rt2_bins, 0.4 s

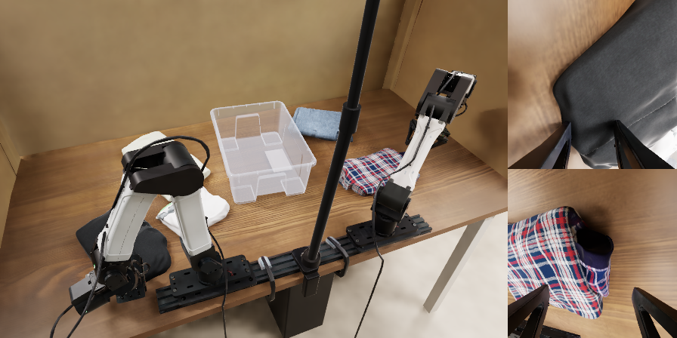R 255 -537 95, 10 37 -92, -26 -89 -38, 72. L 68 439 27, 61 -2 -79, 79 -4 61, 37. Camera -559 313 867, 72 -23 -65, -31 -95 0

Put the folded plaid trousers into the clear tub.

0 128 128 128 128 128 128 62 130 127 129 126 129 127 255
